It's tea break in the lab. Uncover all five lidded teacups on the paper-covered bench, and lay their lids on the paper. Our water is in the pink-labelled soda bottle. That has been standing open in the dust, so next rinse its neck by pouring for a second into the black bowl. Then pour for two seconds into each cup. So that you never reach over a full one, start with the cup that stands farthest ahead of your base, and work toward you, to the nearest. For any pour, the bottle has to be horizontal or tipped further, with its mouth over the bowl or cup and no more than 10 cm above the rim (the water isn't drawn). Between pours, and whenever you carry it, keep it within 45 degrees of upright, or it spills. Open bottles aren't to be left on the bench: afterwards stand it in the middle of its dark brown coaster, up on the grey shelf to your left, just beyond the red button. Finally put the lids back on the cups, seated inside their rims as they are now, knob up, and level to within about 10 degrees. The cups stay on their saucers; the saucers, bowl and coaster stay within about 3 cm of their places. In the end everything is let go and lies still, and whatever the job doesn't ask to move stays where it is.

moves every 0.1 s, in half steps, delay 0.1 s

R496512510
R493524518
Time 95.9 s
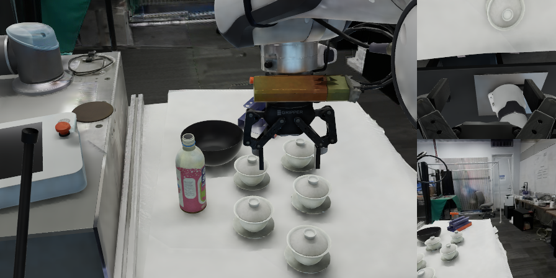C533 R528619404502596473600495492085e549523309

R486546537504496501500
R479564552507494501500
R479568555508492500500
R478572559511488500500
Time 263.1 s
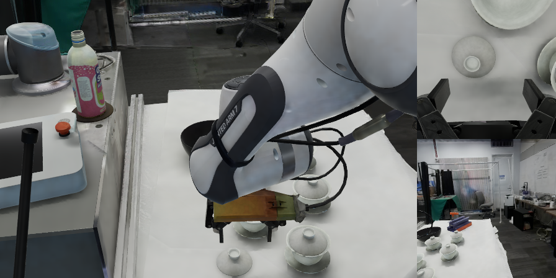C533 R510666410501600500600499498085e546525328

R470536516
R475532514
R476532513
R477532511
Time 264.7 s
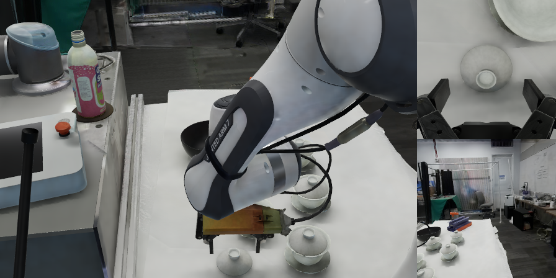C533 R505675412500600499600500498085e544528339

hold
R501496499
R500496497
R501496496
R503496497
R503496497
R503496497
R503496497
R503496497
R503496497
R503496497
R503498497
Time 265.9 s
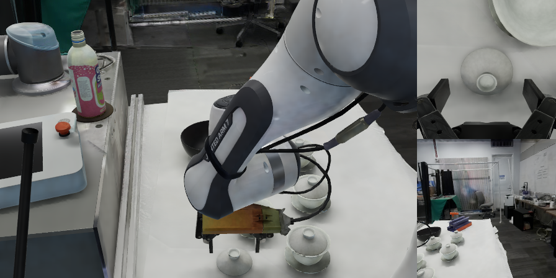C533 R505676412500600499600500498085e543528339

R504498496
R503500494
R503500494
hold
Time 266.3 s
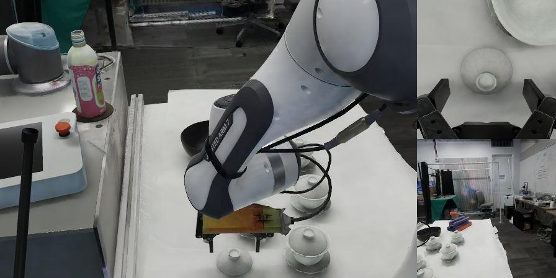C533 R505675412500600500600500498085e544528339

hold
hold
hold
hold
R499500501500502500460
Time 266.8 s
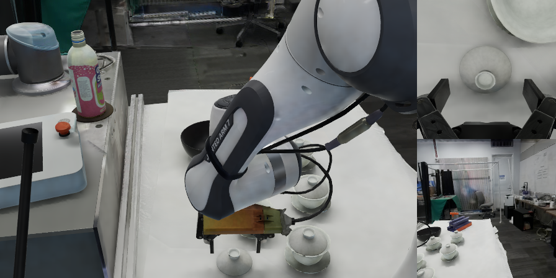C533 R506675412500600500600500498085e544528339

R497500500500502500460
R497500500500502500460
R497500500500500500460
R497500500500500500460
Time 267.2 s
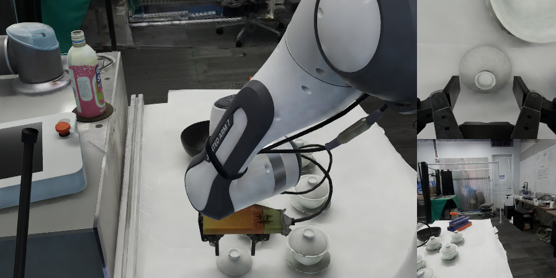C533 R506675412500600500600500497060e544528339

R497500500500500500460
R497500500500500500460
R497500500500500500462
R497500500500500500471
